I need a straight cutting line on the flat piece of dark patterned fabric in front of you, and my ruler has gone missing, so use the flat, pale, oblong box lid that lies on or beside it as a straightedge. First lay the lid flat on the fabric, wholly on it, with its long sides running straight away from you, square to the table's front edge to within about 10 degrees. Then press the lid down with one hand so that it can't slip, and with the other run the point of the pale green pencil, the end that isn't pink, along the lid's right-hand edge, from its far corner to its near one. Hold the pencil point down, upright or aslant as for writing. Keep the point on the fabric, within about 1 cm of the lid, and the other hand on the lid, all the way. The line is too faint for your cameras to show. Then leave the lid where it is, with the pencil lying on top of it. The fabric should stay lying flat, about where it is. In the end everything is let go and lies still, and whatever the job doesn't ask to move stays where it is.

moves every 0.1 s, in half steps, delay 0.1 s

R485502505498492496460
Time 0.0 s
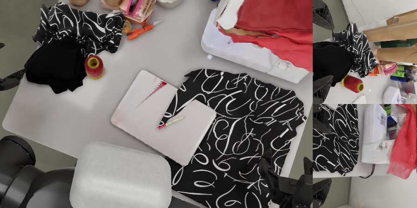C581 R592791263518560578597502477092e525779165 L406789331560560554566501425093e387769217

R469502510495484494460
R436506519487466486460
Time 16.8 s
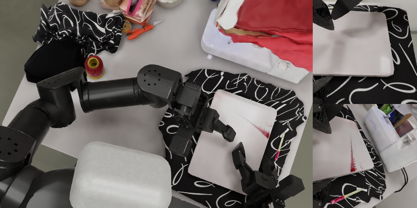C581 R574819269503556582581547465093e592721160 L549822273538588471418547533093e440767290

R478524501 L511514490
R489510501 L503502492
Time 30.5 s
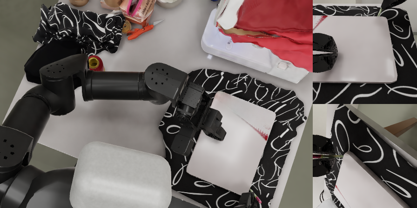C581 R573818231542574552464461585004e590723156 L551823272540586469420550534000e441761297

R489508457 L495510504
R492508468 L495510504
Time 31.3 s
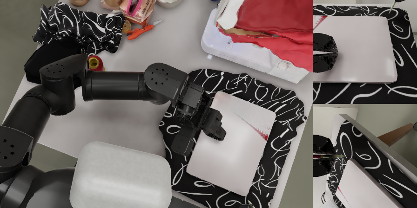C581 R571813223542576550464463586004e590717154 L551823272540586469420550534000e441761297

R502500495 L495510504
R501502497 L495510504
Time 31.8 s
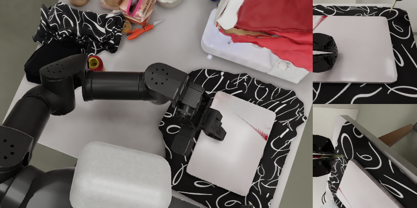C581 R571813223542576550465463586004e590716154 L551823272540586469420550534000e441761297

L495510504
L495510504
L495510504
L495510504
L495510504
L495510504
L495510504
L495510504
L495510504
R499488503 L495510504
R501474506 L495510504
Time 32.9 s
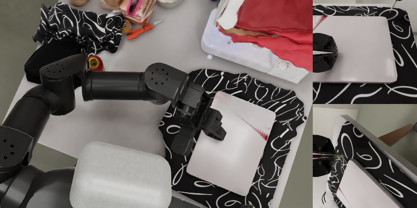C581 R571812223542576550465463586004e590716154 L551823272540586469420550534000e441761297

R492480530494502520496 L495510504
R483492552488504541496 L495510504
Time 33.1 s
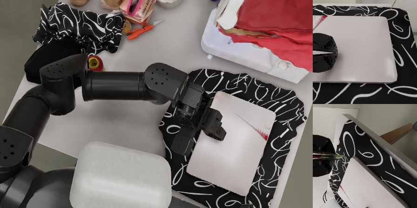C581 R570811224540578548466463587004e591713155 L551823272540586469420550534000e441761297

R481486567488506554496e500364518 L495510504
R480484569487506561496e484370503 L495510504
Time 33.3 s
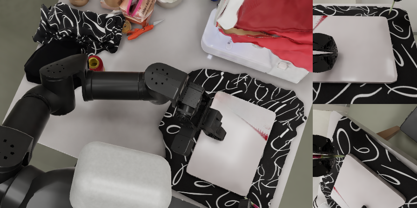C581 R568812228527587542474464590004e592703157 L551823272540586469420550534000e441761297

R477482573485508571496e476396491 L492496506e495488513
R473474583486512582496e481438487 L488482508e491484518
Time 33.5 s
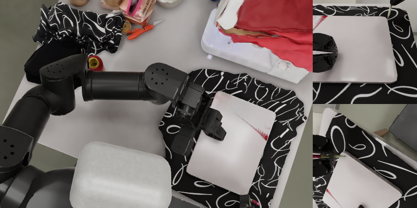C581 R567814229518591538477467592004e591697157 L551823272540586469420549534000e441760297

R476464595485516591496e493484494 L464454522503500501540
R481452610489520594496e510530506 L446432530502500499540
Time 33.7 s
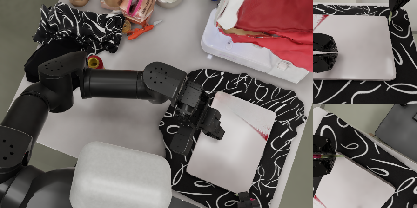C581 R564816230501596529485471595004e591694157 L549821273539587469419548535003e439759299

R488444621492520590496 L425436548501500497540
R498452614492518581496e529606537 L416448553499500498540
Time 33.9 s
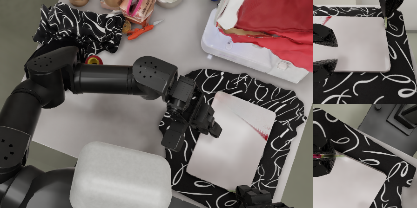C581 R560814236474594522498476597004e591697158 L542814276539587469420548535031e433757301

R512480587490514562496 L424464549500498500540
R500502557485510558496 L439470540502498499540
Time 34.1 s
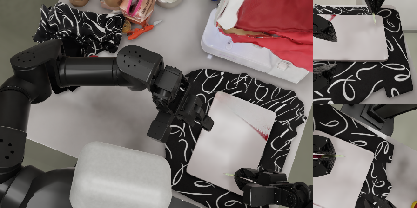C581 R559810246450584521509481598004e594708162 L534810281539587469420549535054e425755304

R494512554484508556496 L460480523502500499531e461494503
R495522555484508554496 L474488515500500500518e477500498
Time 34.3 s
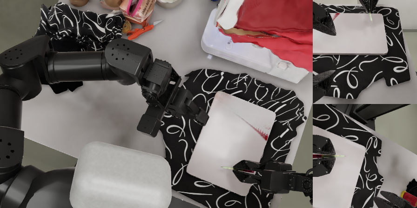C581 R558810251433572517515490598004e595721168 L529807285539587470420548535079e419754305

R497542541490508536496 L490494502498498501508
R502558523497506517496 L496498502
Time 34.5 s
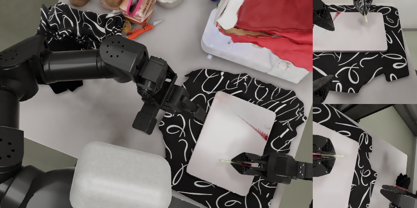C581 R557812256422561515518498598004e594732174 L527806286539587470420548535092e417754305

R503548505497502508496e481552520
R500536500e485536509
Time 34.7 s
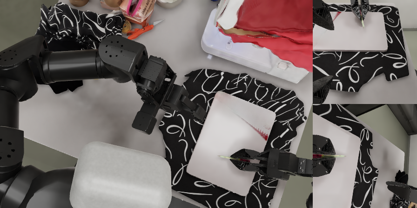C581 R557818258419557516519499598004e593738178 L526806286539587470420548535093e417754305

R503520501
R504516498
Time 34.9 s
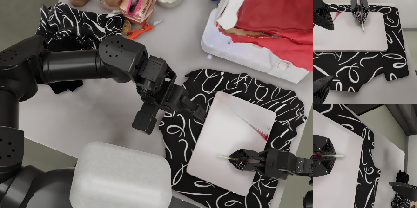C581 R557820258419556516519500598004e591742179 L526806286539587470419548535093e417754305

R502512499
R501508497
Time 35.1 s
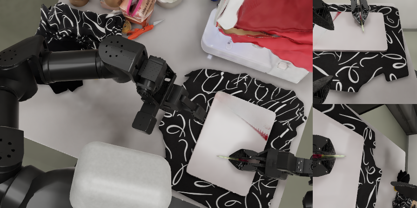C581 R557822258419556516519500598004e591743180 L526806286539587470419548534093e417754305

R501506497
R501504497
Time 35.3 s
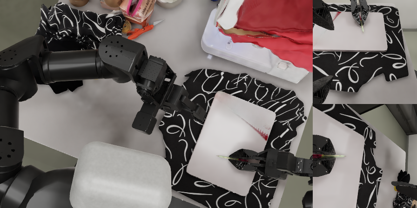C581 R557822258419556516519500598004e591743180 L526806286539587470419548534093e417754305

hold
hold
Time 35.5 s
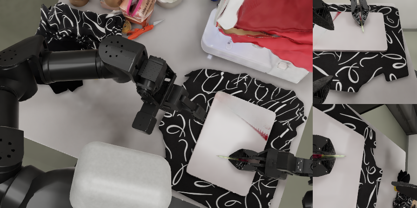C581 R557822258419556516519500598004e591743180 L526806286539587470419548534093e417754305

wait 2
R499502498499500498524
R499502498499500498524
R499500498500500500520
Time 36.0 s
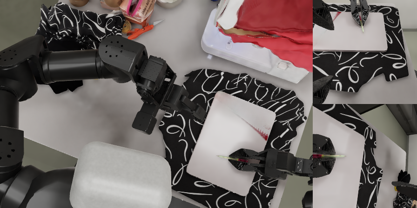C581 R557822258419556516519500598013e591743180 L526806286539587470419548534093e417754305

R502498499500500500508
hold
